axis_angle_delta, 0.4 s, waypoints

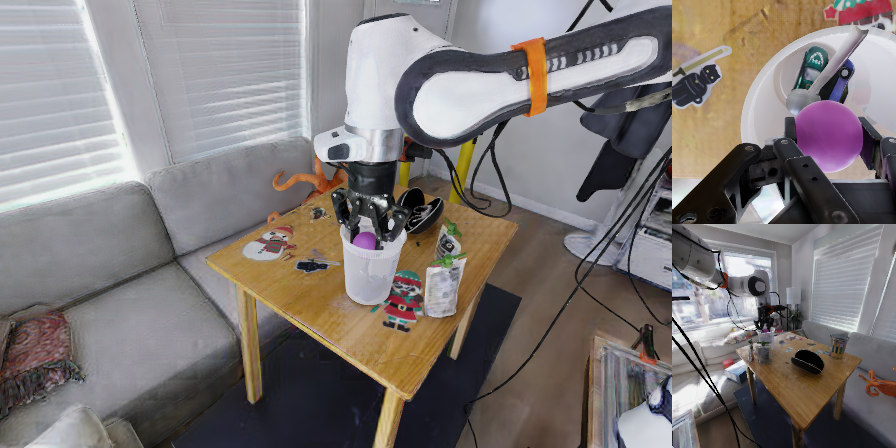R 566 163 114, -2 1 -100, -100 1 2, 46. Camera 348 604 468, 46 -71 -53, -83 -55 2

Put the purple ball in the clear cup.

position: -0.3 -0.2 -0.4; rotation: -0.18 -0.80 0.57 1.4
